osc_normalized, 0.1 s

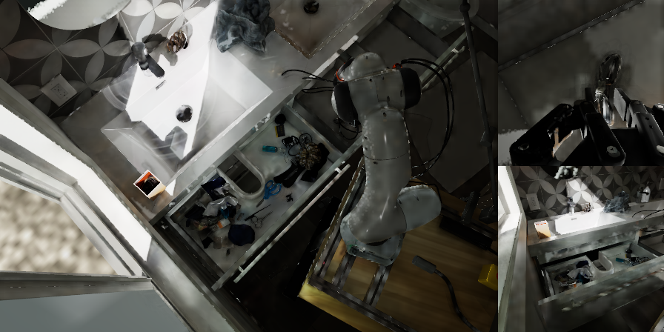R 213 -451 -247, 14 15 -98, 73 -69 0, 28. Camera 266 345 1240, 14 -26 -95, -88 -48 0

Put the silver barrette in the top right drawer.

[0.000, 0.000, 0.000, 0.000, 0.000, 0.000, 0.90]
